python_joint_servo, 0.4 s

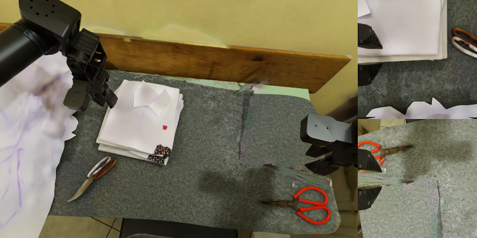R joints -1 -136 1 -140 -69 38 42, 314 -318 195, 1 0 -100, 99 -15 1, 25. L joints 81 136 74 -66 -20 -73 -63, 461 290 93, 0 0 -100, 13 99 0, 25. Camera 157 12 758, 38 4 -92, 11 -99 0
right.servo_j([-0.015, -2.371, 0.011, -2.435, -1.210, 0.658, 0.728])
right.gripper.move(0.025)
left.servo_j([1.416, 2.367, 1.297, -1.160, -0.352, -1.274, -1.103])
left.gripper.move(0.025)

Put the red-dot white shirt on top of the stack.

right.gripper.move(0.026)
left.servo_j([1.170, 2.314, 1.130, -1.146, -0.093, -1.406, -1.181])
left.gripper.move(0.074)
